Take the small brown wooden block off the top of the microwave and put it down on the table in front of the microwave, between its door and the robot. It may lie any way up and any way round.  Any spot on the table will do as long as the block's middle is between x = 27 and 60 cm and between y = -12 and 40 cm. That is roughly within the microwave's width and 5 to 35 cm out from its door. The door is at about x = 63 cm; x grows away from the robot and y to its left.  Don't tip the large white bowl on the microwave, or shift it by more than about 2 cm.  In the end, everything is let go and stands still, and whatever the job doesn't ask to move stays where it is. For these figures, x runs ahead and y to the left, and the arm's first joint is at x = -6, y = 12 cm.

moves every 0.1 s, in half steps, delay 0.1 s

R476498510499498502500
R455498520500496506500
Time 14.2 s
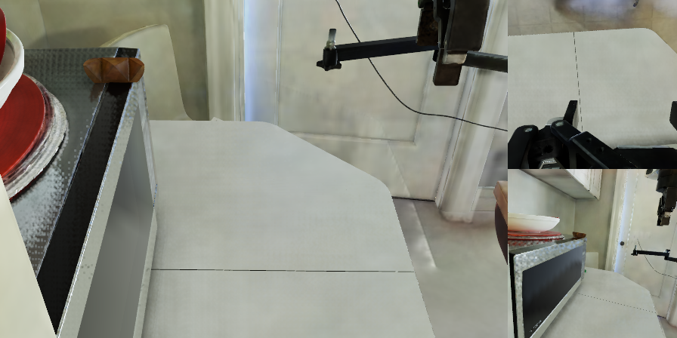C536 R546561374503600501493501400084e662478370

R428496533500494508500
R408494544500492508500
R402492551500492506500
R397494553503492505500
R394494555503492505500
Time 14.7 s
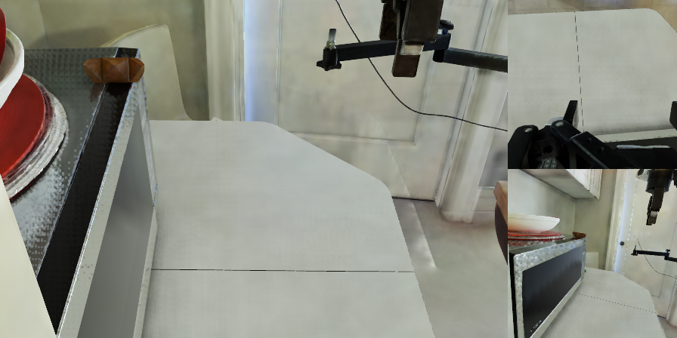C536 R534560378498600499495499400084e654476371

R392494556503492505500
R416494546503492505500
R416494546503492505500
R411492547503492505500
R402490551502492507500
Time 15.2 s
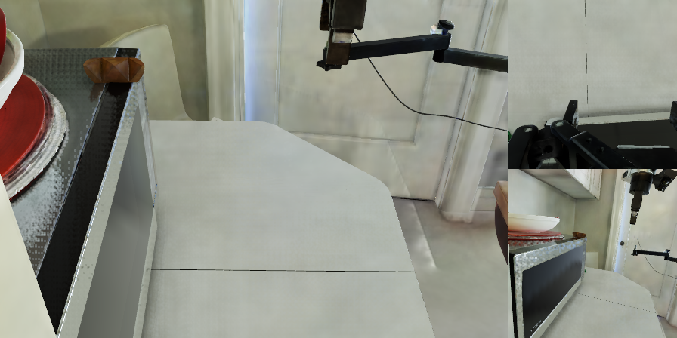C536 R519560385495600499498499400084e641474372

R419492543503494505500
R417494542503494505500
R410496543500494506500
R401494546500492508500
R418494539500494506500
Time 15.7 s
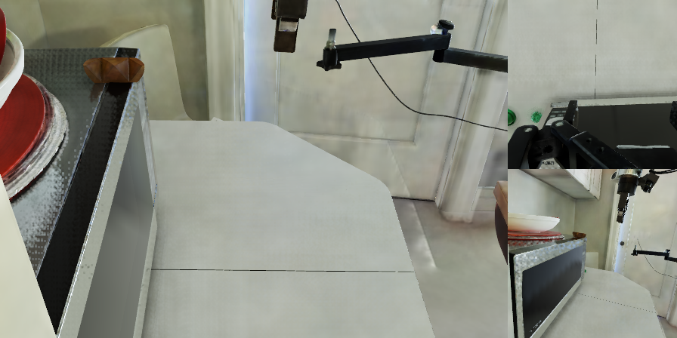C536 R506560392492600500501501400084e629474373

R414496537498494506500
R408496538496494507500
R398494541495492509500
R417494536496494507500
R414498537498494508500
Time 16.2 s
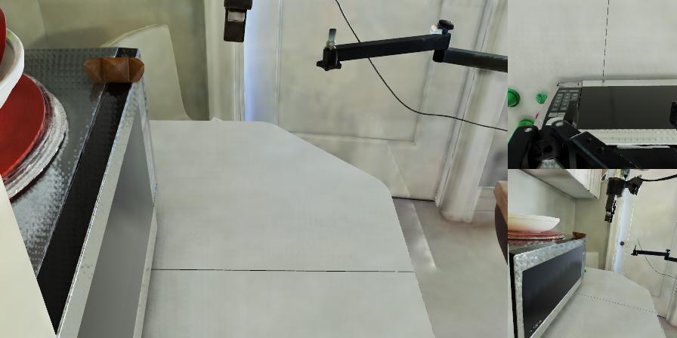C536 R492560399489599500503501400084e617476374

R408498538498492508500
R398498541497492510500
R415496534496494507500
R412500537496494507500
R408500538498492508500
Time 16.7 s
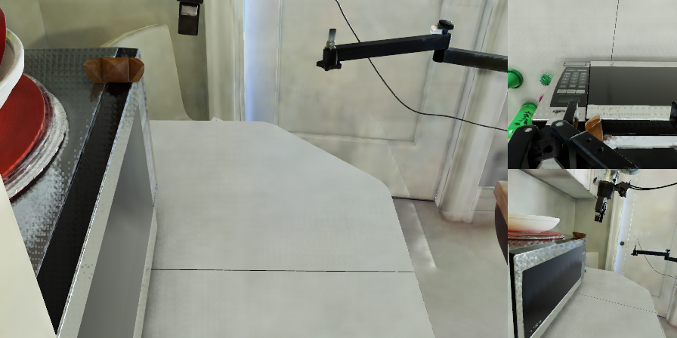C536 R480561404486599500506501400084e605480376

R410500536498492508500
R412502537498492508500
R420502533496492507500
R429502529496494507500
R443498523496494507500
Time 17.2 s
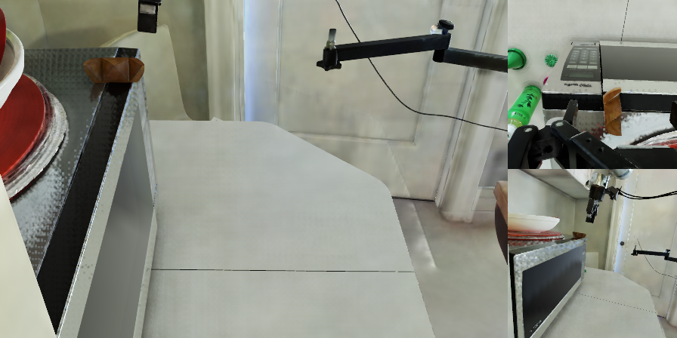C536 R467563410482598499509501400084e595486378

R451498517496494505500
R459496513497496503500
R461496512
R466496511
R470496510
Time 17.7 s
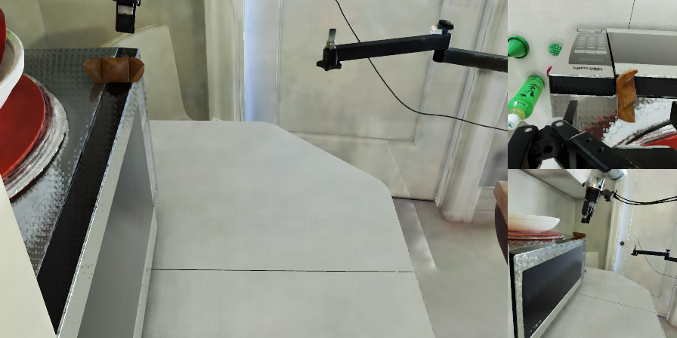C536 R460564413480598500509502400084e589490379

R474496509496496501500
R477496508496496501500
R482496505496496501500
R487494502494496498500
R491492502494496498500
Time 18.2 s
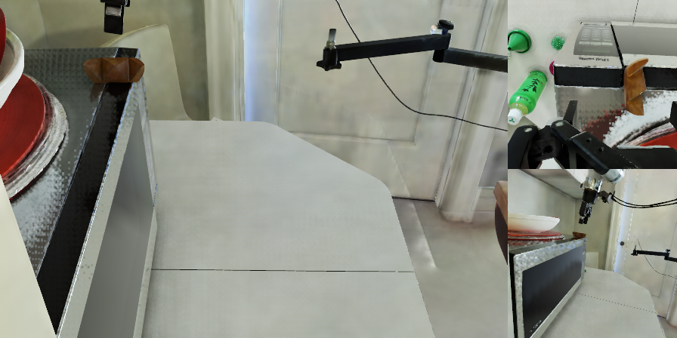C536 R458565414480598500509502400084e587492380

R494492500494496498500
R494492500496496501500
R494492498496496501500
R496494499
R498496499
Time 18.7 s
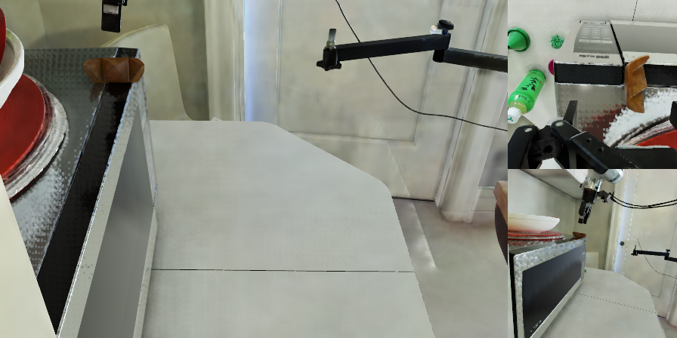C536 R457564415480598499510501401084e586492381

hold
hold
hold
hold
hold
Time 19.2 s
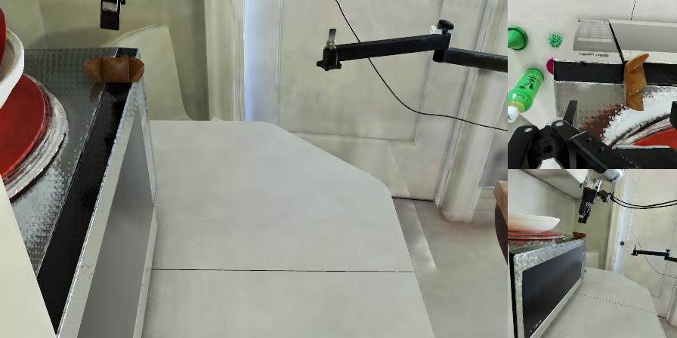C536 R457564414480598498511500401084e585493381

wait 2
R507512483500498500500
R511526468500494500500
R511526470
R509536476
R505538483501494502500
R501540488503494503500
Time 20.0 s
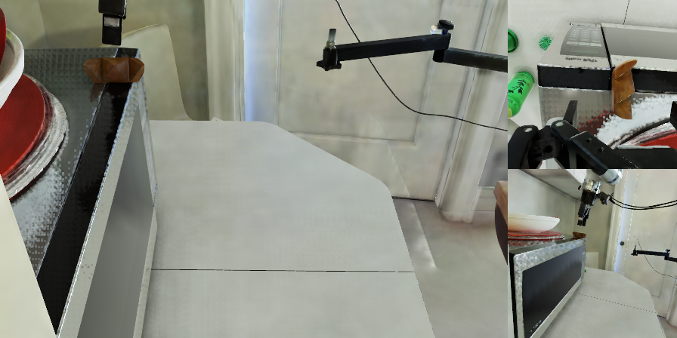C536 R458568410482598496514498401084e585493380

R499534489503496505500
R496530493503496505500
R495528494503496505500
R495526496503496505500
R493524496503496505500
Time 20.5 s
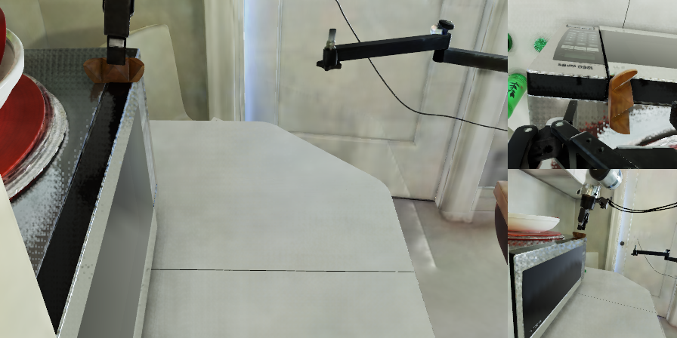C536 R458573409483598496517498401084e585493380

R493520496501498504500
R493520496
R492520498502498507500
R492516498502498507460
R494512498503500505460
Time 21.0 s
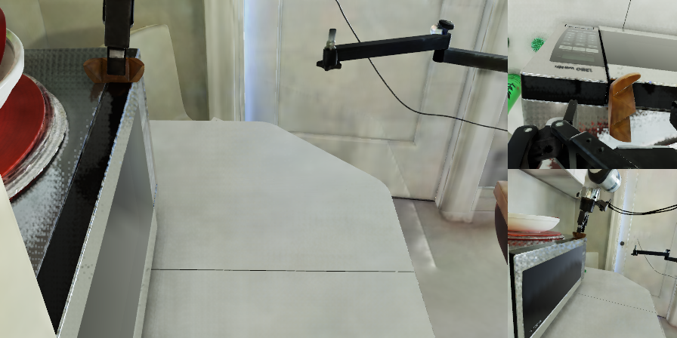C536 R457576409483598495518498402080e584494381

R497508497503500505460
R496504499503500505460
R496504499503500505460
R496504499503500505460
R501504498501500504460
